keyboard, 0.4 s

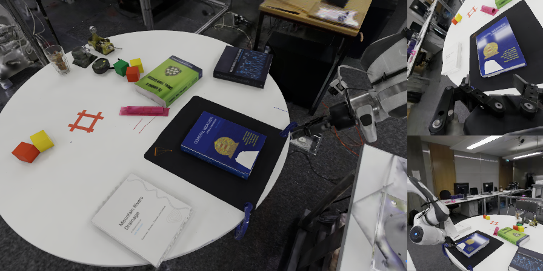R 267 591 447, -83 56 -1, 41 62 67, 88. Camera 765, 0 80 60, 100 0 0

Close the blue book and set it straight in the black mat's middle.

> a1 x1
